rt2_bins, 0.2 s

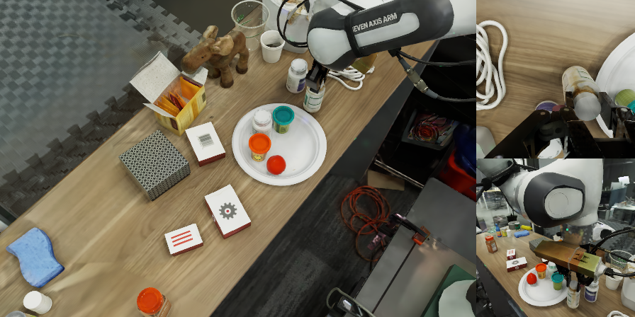R 536 -192 102, -1 0 -100, -17 98 0, 27. Camera 281 404 898, 30 -36 -88, -77 -64 0

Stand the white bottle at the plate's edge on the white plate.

0 125 147 160 128 128 128 255
